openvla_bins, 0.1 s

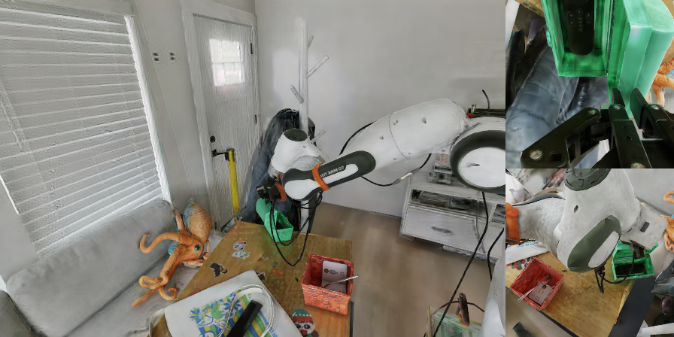R 63 127 964, -19 67 72, -96 5 -29, 14. Camera 635, -6 -93 -37

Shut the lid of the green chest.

133 128 130 124 123 140 0
